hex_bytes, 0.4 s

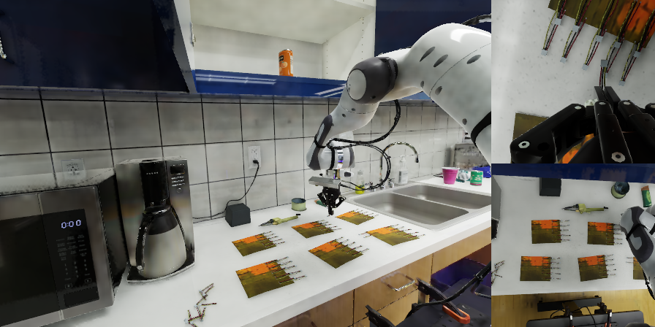R 387 373 902, -1 100 0, -66 0 75, 5. Camera 424, -1 13 99, 100 5 0

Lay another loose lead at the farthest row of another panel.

69F7FB8767FB802942FED
